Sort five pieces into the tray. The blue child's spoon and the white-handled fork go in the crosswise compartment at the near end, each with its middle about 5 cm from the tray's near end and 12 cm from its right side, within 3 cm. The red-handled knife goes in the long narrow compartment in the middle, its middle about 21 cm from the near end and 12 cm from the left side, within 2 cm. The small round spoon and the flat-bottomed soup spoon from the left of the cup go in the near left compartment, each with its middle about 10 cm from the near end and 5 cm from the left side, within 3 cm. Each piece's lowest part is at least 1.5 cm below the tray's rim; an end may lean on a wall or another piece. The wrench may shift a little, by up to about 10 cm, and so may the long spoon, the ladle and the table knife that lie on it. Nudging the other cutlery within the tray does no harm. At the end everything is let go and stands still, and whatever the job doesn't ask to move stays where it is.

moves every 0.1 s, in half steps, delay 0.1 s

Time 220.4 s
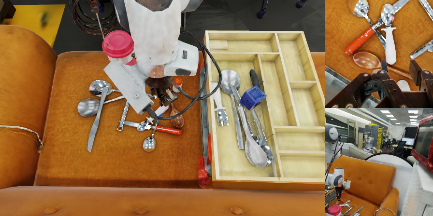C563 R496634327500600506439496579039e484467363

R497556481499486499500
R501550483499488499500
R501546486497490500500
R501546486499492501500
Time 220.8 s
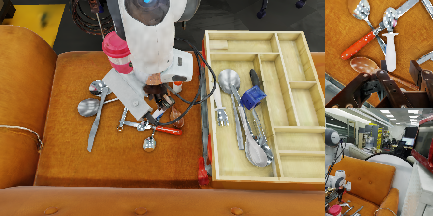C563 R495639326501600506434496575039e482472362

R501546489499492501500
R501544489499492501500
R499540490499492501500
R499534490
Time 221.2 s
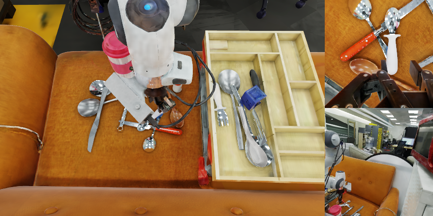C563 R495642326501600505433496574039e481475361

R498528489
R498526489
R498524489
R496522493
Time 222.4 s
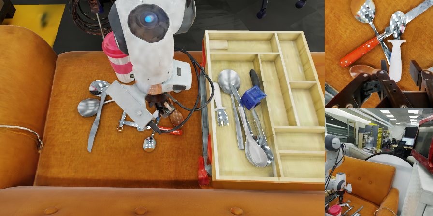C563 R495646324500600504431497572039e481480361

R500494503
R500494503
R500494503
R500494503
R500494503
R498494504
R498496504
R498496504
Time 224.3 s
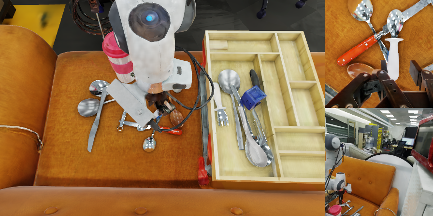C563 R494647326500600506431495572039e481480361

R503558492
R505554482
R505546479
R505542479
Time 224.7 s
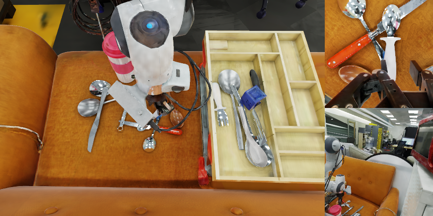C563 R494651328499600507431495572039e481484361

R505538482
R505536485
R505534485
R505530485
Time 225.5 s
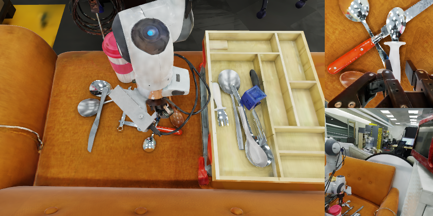C563 R494654326499600506431495572022e481487361

R503516494499500499483
R503514500499500499492e496514501
R503514506
R503514506
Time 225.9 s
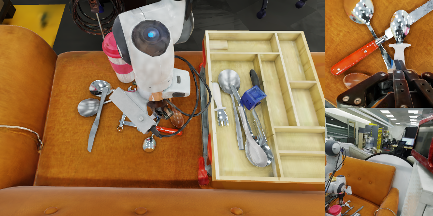C563 R494654325499600505430496572000e481488361

R503514506
R503514506
R503514506
R503514506
R503514506
R503494506
R505476506
R519438512501506499500
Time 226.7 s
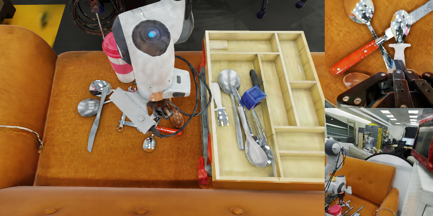C563 R494654325499600505430496572000e482487361

R533402521501512499500
R549364533501522499500
R559336544503532500500
R545364543503526500500
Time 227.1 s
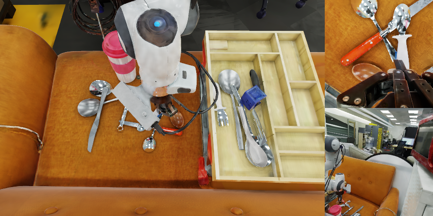C563 R499646325500600505435496576000e484480362

R544360552503530500500
R543360559503536500500
R555356569504542502500
R567350574504544502500
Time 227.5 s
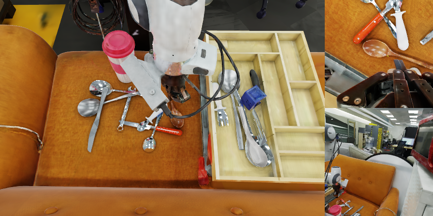C563 R507630328501600505447496585000e489464365

R552380563504532502500
R560390572504532502500
R567398577504534502500
R573416580504536502500
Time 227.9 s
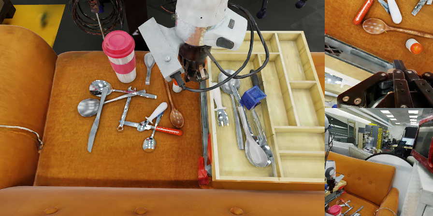C563 R518615334501600505462496592000e496450371

R576426580504534502500
R573436577503532503500
R545452559503524503500
R543462556501524501500
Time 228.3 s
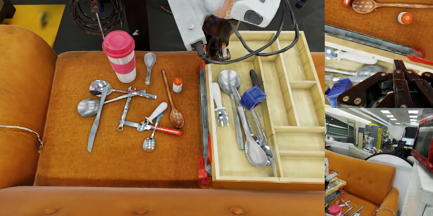C563 R532608343502600506477495597000e504443378

R544468554501526501500
R555470558501528501500
R542472549501522501500
R549472550501522501500
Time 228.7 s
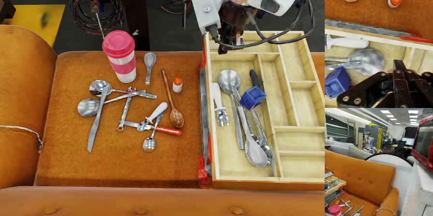C563 R541607349502600506488494599000e511441383

R551474551501526501500
R560476554501528501500
R545476543501522501500
R548478540501522501500
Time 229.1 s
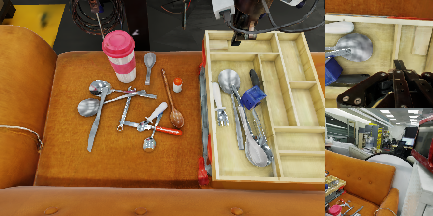C563 R550606356502600506498494600000e517441388

R544480533501522501500
R541482530501522501500
R537484526501518501500
R529486523501516501500
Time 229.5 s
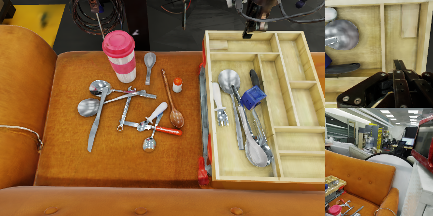C563 R558605362503600506507494600000e522441392

R514488512501512501500
R508494509501510501500
R504498504501510501500
R505502506501510501500
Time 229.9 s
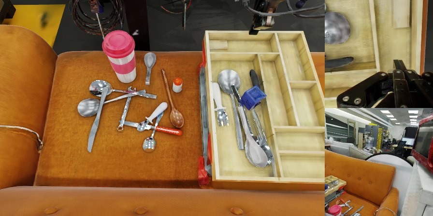C563 R563605365503600507512493599000e524441395

R507506507500510503500
R508508509500508503500
R508510509500508503500e510508505
R507508507501508501500e507506502
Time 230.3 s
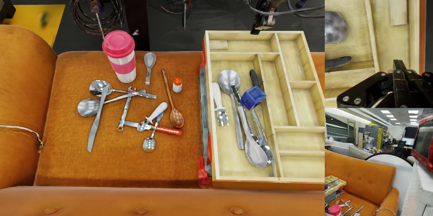C563 R564606366502600506515493599000e525442396

R501504501
hold
hold
R497498500
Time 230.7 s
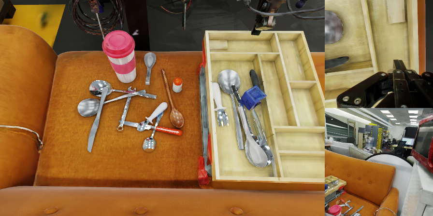C563 R565607367502600507517493598000e526443396

R497498500
R497498500
R497498500
R497496500
R497496500
R497496500
hold
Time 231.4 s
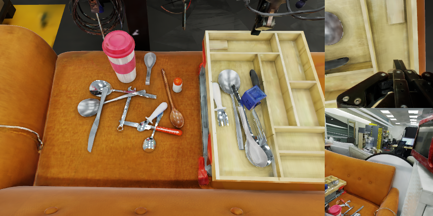C563 R565607367502600507518493598000e526443396

hold
hold
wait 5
R483498491
R467498481
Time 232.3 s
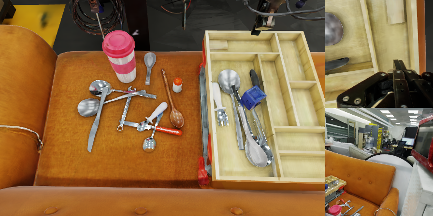C563 R565607366502600507518493598000e526443395

R441498467500496500500
R421498458
R421498461499494499500
R420496459499484499537
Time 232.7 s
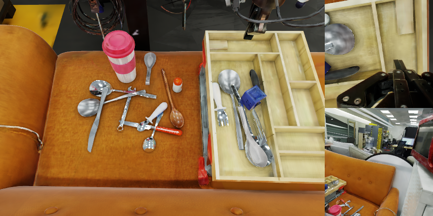C563 R557607361502600508518492598000e522442392

R423496460497472497537
R427496461496466496534
R424498461496464496525
R423502460496462496516
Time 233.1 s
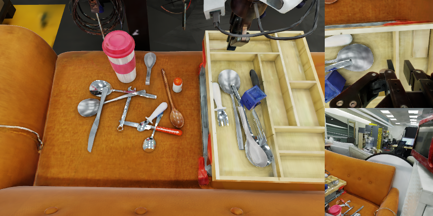C563 R544607354500600508507492599025e515441386

R427504461496464496507
R430510461495462494500
R431518460495462494500
R432524461495462494500
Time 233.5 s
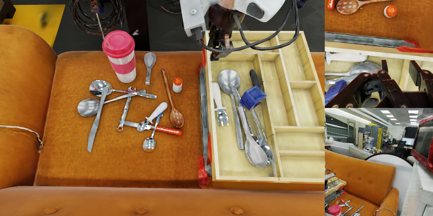C563 R532608347500600508489492599037e507441380

R435538462495462494500
R435552462495462494500
R441562462496462496500
R447574459496462496500
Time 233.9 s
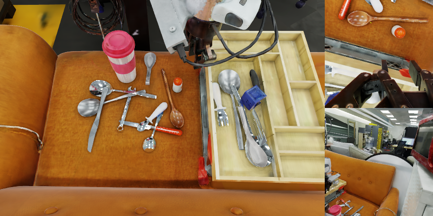C563 R520610342500600508472492596037e499443375

R451584455495462494500
R457588456495462494500
R458596457495462494500
R461602460493462495500
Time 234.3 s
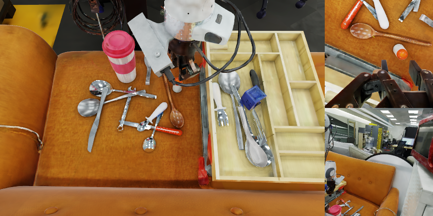C563 R510618337499600509455492589037e492450370

R465604462492462494500
R472604466493464493500e465606464
R480598469495466494500
R484588471495470494500
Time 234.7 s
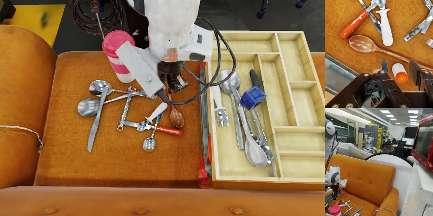C563 R502629334498600508440492580037e488461365

R490576474495474494500
R495564480493480495500
R501558486493484495500
R506552489493488495500e486556491
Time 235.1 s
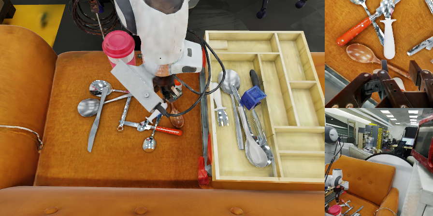C563 R498636331498600508432493573037e484469362

R509548492495490494500
R507546493495492494500
R509544495495496494500
R511544498496496496500
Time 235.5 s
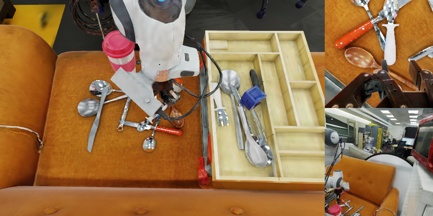C563 R497640330498600507428493569037e483473362

R514540498496496496500
R516536499496498496500
R516530499496498496500
R516526499496498496500
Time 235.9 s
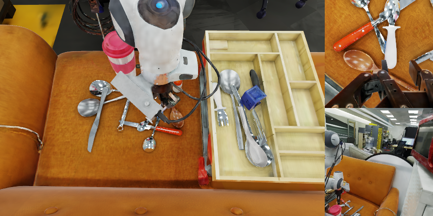C563 R497642329498600507428494569037e482475361

R514524501496498496500
R515522502496498496500
R513520502496500496500
R510516502
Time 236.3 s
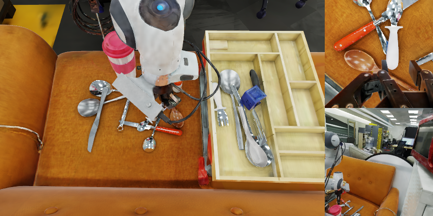C563 R498644329498600506427495568037e482477361

R506510500
R503502497
R500496497
R500494497
